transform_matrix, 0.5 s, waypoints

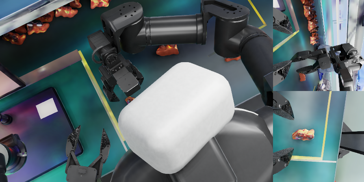R 255 13 78, -42 -6 -91, -14 99 0, 70. L 197 161 162, 80 -56 -23, -57 -82 0, 65. Camera 95 66 1165, 14 -7 -99, -46 -89 0
right matrix: -0.899 -0.137 -0.416 0.255 -0.123 0.991 -0.059 0.013 0.420 -0.002 -0.907 0.078; gripper: 0.070
left matrix: 0.190 -0.571 0.799 0.197 -0.127 -0.821 -0.556 0.161 0.974 0.004 -0.228 0.162; gripper: 0.065

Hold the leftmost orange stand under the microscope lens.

right matrix: -0.893 -0.143 -0.427 0.220 -0.131 0.990 -0.058 0.011 0.431 0.005 -0.903 0.019; gripper: 0.068
left matrix: 0.192 -0.569 0.799 0.197 -0.127 -0.822 -0.555 0.161 0.973 0.005 -0.230 0.162
